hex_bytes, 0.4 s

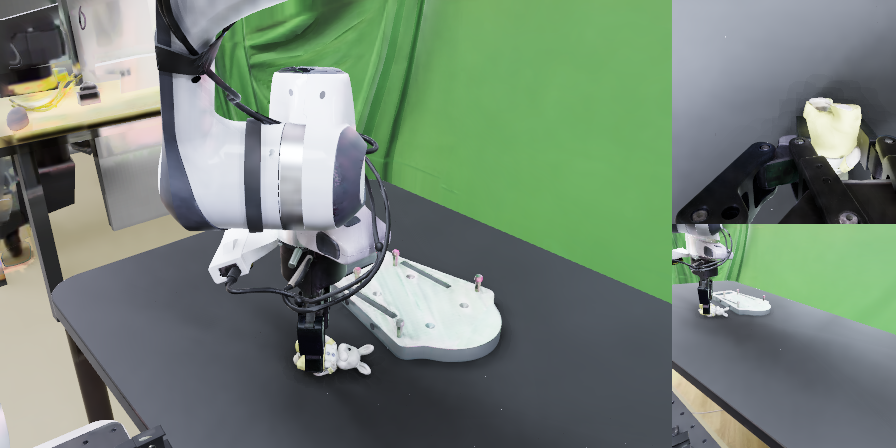R -25 476 589, 0 100 0, 5 0 100, 36. Camera 499, 0 45 89, 100 0 0

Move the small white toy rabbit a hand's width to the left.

8017FD7E880080080022B
